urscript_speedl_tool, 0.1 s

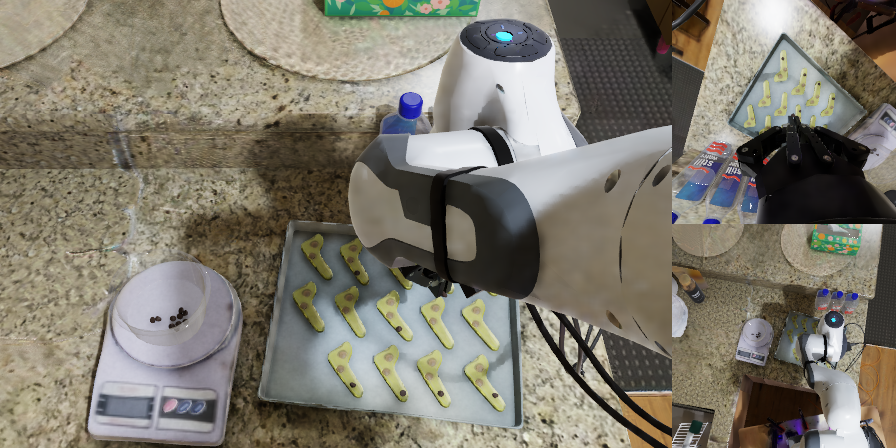R 133 703 446, 0 100 0, -88 0 -48, 5. Camera 812, 2 80 60, 100 -2 0

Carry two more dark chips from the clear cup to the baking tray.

speedl(in_tool([0.072, -0.111, 0.142, 0.02, 0.03, 0.08]), a=5)
rq_move(254)
